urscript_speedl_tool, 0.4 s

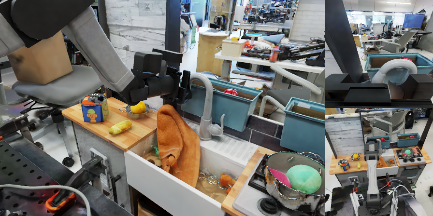R 68 302 658, 67 18 72, 74 0 -68, 56. Camera 599, 0 47 88, 100 0 0

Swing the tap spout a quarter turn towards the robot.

speedl(in_tool([0.001, -0.001, 0.032, 0.00, 0.00, 0.00]), a=5)
rq_move(61)
